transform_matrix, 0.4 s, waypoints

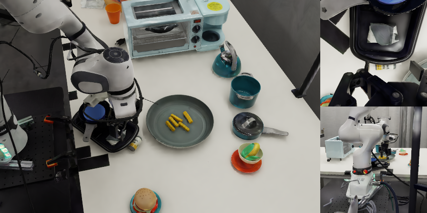R 424 -98 66, 3 -1 -100, 72 69 1, 83. Camera 363 -846 1031, 15 65 -75, 97 -23 0
matrix: -0.689 0.725 0.028 0.424 0.725 0.689 -0.013 -0.098 -0.029 0.012 -1.000 0.066; gripper: 0.083

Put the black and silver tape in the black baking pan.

matrix: -0.750 0.662 0.005 0.450 0.662 0.750 0.001 -0.121 -0.003 0.004 -1.000 0.068; gripper: 0.078
